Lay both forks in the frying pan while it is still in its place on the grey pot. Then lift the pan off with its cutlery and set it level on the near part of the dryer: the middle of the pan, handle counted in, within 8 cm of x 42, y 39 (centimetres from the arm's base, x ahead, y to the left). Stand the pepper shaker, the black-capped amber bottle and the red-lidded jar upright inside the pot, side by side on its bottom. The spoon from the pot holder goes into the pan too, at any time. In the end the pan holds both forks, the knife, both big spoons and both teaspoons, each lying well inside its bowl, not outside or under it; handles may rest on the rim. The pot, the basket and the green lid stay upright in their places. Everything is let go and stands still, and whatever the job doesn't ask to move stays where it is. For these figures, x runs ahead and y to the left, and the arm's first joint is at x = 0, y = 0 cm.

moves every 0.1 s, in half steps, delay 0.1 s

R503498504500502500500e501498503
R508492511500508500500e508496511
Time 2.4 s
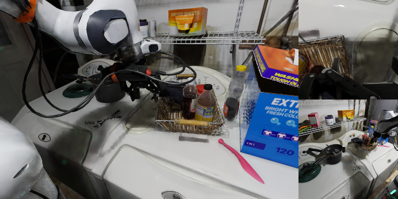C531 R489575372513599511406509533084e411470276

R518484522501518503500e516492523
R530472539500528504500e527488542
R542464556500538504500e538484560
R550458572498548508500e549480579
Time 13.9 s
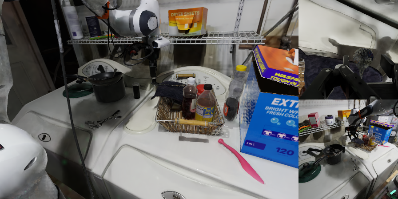C531 R497582435500600500505500600054e442479335

R499528497
R499524497
R499518497
R501512498
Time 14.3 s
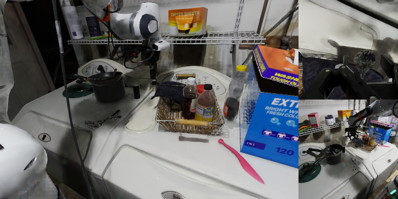C531 R497585435500600500505500600054e442479336

R501510498
R501508498
R501508498
R501506498
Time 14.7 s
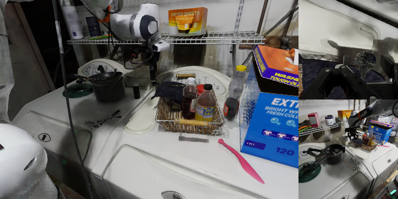C531 R497586435500600500506500600054e442479336

R501504498
hold
hold
hold
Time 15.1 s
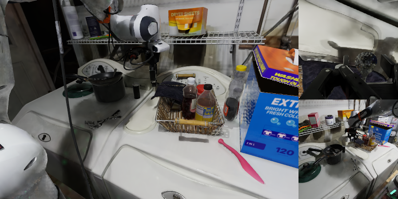C531 R497586435500600500508500600054e442479336

hold
R497504501
R497508501
R497508501
R500506500
hold
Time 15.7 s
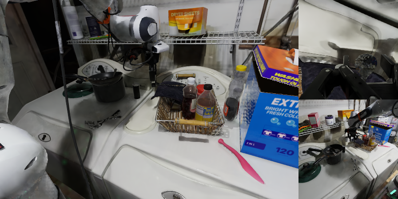C531 R497587435500600500507500600054e442479336

hold
hold
hold
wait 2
R500500500500500500460
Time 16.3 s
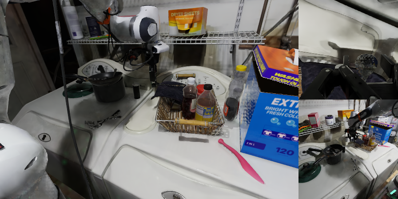C531 R497587435500600500507500600054e442479337

R500500500500500500460
R500500500500500500460
R500500500500500500460
R500500500500500500463
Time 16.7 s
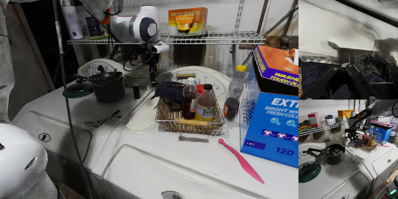C531 R497587435500600500507500600036e442479337

R500500500500500500464
R500500500500500500464
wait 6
R497484501
R497468501
R489444504
R482420505
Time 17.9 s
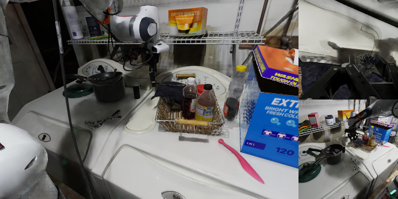C531 R497587435500600500507500600036e442479336

R469402505
R460392505
R459406503
R463422502
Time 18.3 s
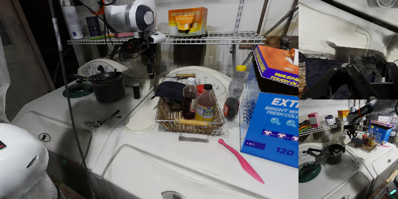C531 R494575437501600501507499600036e440477334

R475452497
R485472495
R492486494
R495488493
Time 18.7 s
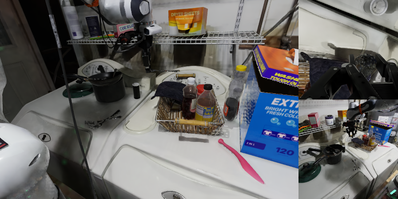C531 R491569438501600502508498600036e438476332

R494488495
R494488495
R495488497
R496492498
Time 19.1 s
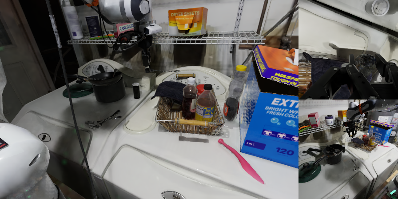C531 R490568438500600500507500600036e438476332

R500496500
hold
hold
hold
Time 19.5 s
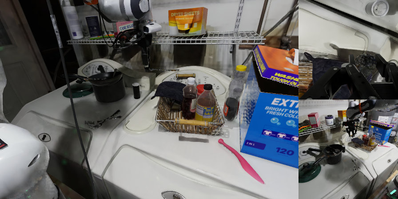C531 R490567437500600500507500600036e438476332

hold
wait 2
R480504508501502498490
R462506515500502496490
R436508523500504491490
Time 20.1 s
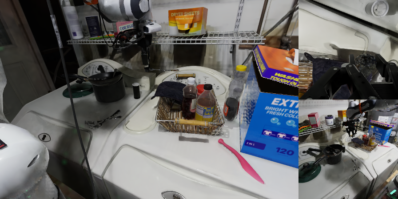C531 R489567438500600500508500600036e438476332

R417508529501506489490
R408510531502506487490
R406508530502508487490
R408506529502508486490
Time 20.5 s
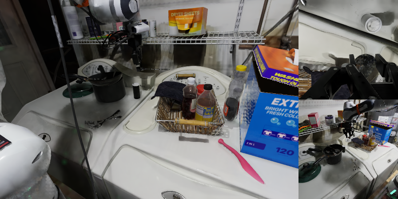C531 R476568443506600497511502599036e435476333

R411504528502508486490
R435504520503506488490
R435506520503506490490
R432506521501506489490
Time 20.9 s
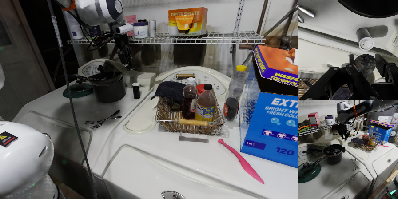C531 R464567447511599497514501599036e431476334

R421506526501506489490
R434506522500506491490
R430504526500506491490
R429502528498506490490
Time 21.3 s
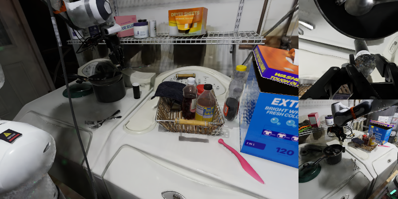C531 R454568450516599497517500599036e429476335

R419500535497508488490
R434502531498506490490
R431504533498506490490
R428506534498506490490
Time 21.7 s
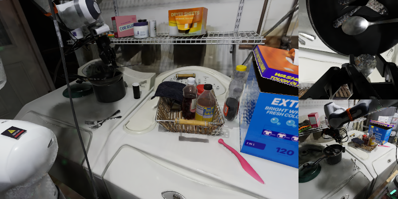C531 R441567454522597496520500598036e425478339

R420506537498506490490
R433508532497506492490
R430514535497504492490
R427518536497504492490
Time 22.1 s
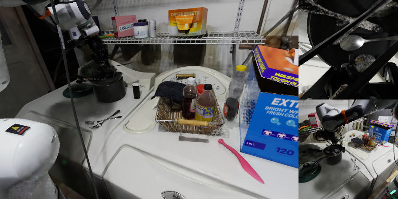C531 R432568457526596494523500597036e423481343

R418524541497504492490
R433520534498504495490
R438538532
R443552531499502497490
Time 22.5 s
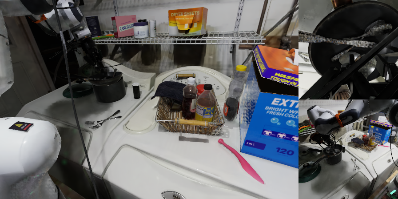C531 R421570461529595493525500597036e419485349

R457548524
R469554518
R478558514
R485554513
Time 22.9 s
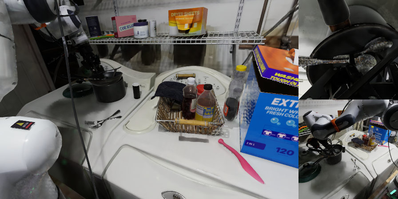C531 R416578463530595491526501597036e417489354

R487552514
R489536513
R489522510
R489512508504498500514
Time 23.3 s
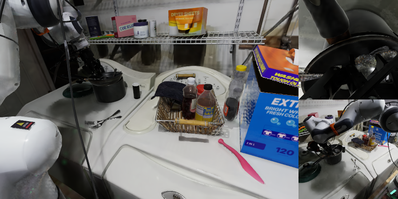C531 R416584464530595490526502596036e417491356

R490506506504498500512
R490504506504498500512
R490504506504498500507
R491506505
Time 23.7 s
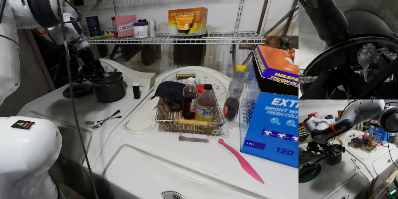C531 R415584464530595491526501596048e417491356

R496506503
R501506498
R504506497
R504504497
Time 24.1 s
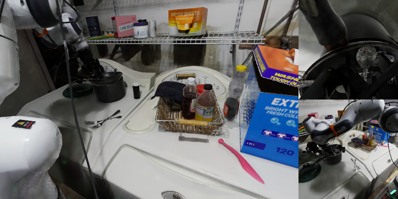C531 R414585465530595492526500597048e416491356

hold
hold
R499486497
R498472499
R499452497
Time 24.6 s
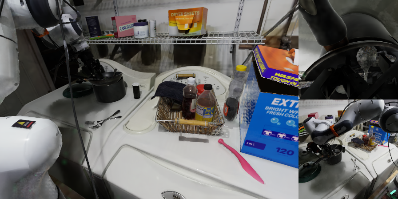C531 R415585465531595492526500597048e416491356

R499432497
R500428496
R499434493
R499454493
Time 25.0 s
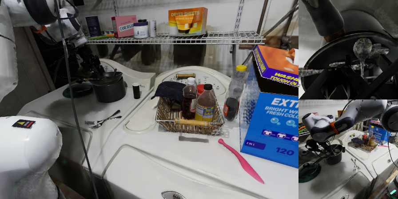C531 R415578466531595494526497596048e416490354

R497474492495498502500
R497486492493496501500
R499490493493496501500
R499490493493496501500
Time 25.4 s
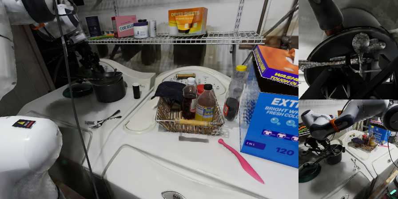C531 R415575466531595495527497596048e416489353

R499490493493498501500
R498492495495498502500
R496494498
R496498500
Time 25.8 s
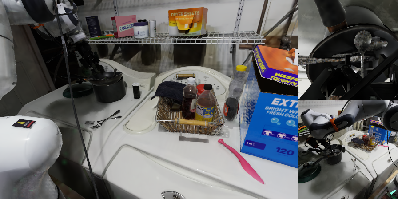C531 R415574465532595493525499597048e416489353

R495502502
R495504502
R496506503
R499504502
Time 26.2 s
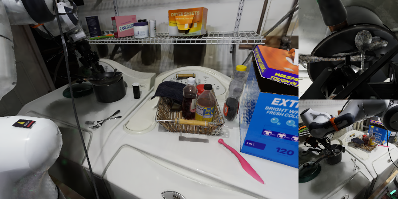C531 R415573465531595492525500597048e416489354

R499504502
hold
hold
hold
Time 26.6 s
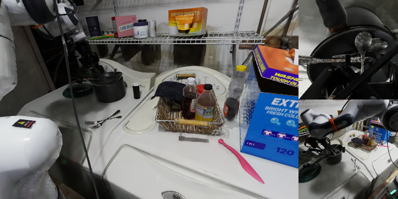C531 R414574465531595492525500597048e416489354

hold
R505500480500494500537
R510500460499488502537
R518494431501478503534
R522484408503470504525
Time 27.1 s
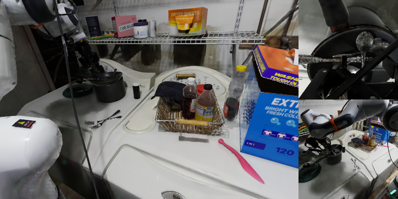C531 R415574464531595492522501597064e416488353

R520480412504474502516
R521470401504472502507
R521466397505470503500
R522464389505466503500
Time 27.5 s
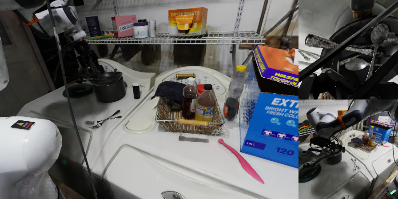C531 R417571455531595495510502600084e418480343

R521472406505472503500
R522474399505472503500
R521478397505470503500
R524480390505466504500
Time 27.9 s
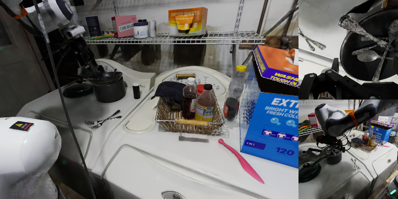C531 R420566444530595500496502600084e419473329

R521484406505472503500
R522494402505472503500
R522506398505470503500
R527516389505466503500
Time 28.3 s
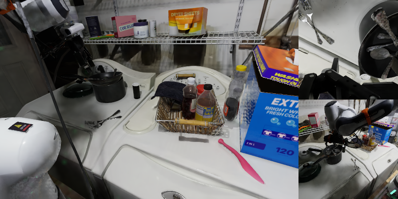C531 R422563432528596503481502598084e420468315

R525516406505474503500
R524526407505472503500
R523540409505470503500
R523552405505466503500
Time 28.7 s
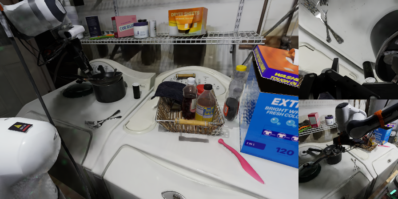C531 R425565421526596507468502595084e420467302

R521546419505474503500
R517552422505474503500
R516560425505474503500
R516570421505472503500
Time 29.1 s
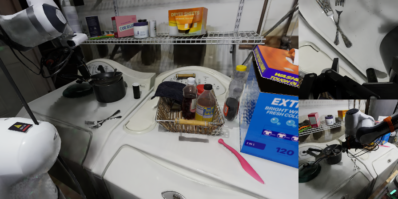C531 R427571411525596509455503589084e420467293

R512560433505476503500
R512558437505480503500
R511554445506484501500
R511552450506486501500
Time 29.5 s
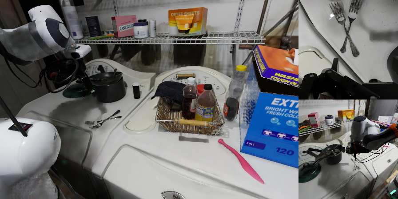C531 R429580403521597511447502585084e421467287

R511548454507488499500
R510542460507488499500
R510530469506490496500
R510524474506492496500
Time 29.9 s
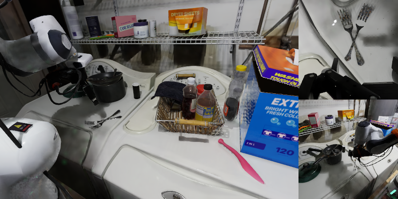C531 R430587398520597512444501583084e421467285

R511520477506494496500
R510520478507494499500
R513520477507496499500
R513522477505496498500
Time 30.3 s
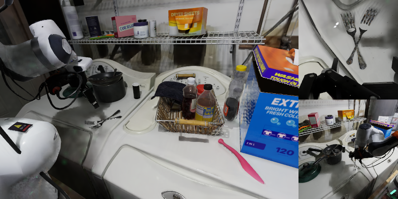C531 R429590396520597513442501582084e421467285

R513522477506496496500
R514518480506496496500
R512512484506496496500
R511508487506496496500
